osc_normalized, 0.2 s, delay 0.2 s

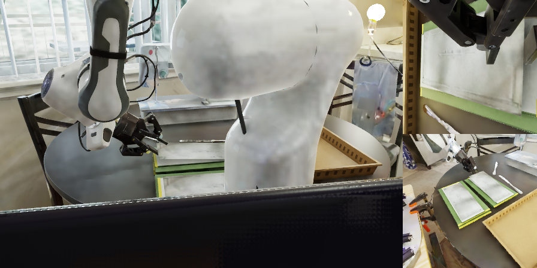R 551 119 52, 37 -69 -62, -5 65 -76, 31. Camera -407 143 433, 93 -14 -34, -15 -99 0

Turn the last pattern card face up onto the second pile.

[-0.003, 0.062, 0.018, -0.005, 0.005, -0.007, 0.28]
